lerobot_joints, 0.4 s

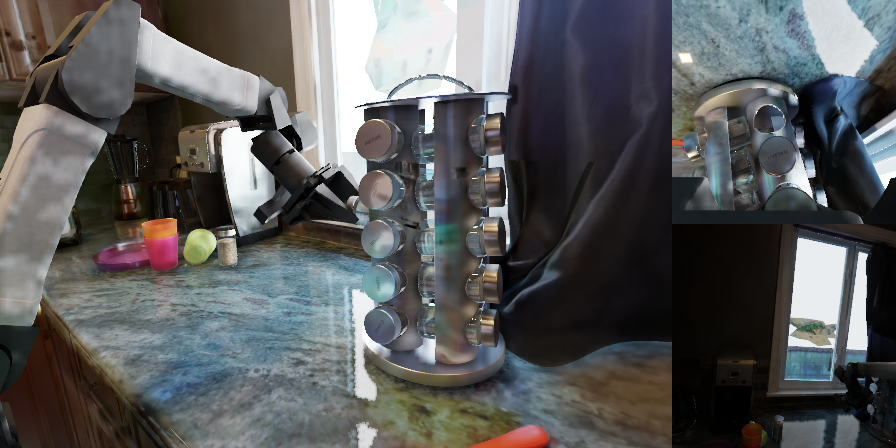R joints 9 120 105 -60 41 -92, 468 -69 187, 30 -61 -73, 95 18 24, 41. Camera 37 -434 301, 70 67 -23, 68 -73 -5
{"j1.pos": 9.3, "j2.pos": 119.9, "j3.pos": 104.9, "j4.pos": -60.0, "j5.pos": 40.7, "j6.pos": -91.8, "grip.pos": 56}

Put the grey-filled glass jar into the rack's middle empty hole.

{"j1.pos": 6.9, "j2.pos": 120.1, "j3.pos": 104.5, "j4.pos": -58.1, "j5.pos": 40.0, "j6.pos": -93.8, "grip.pos": 0}
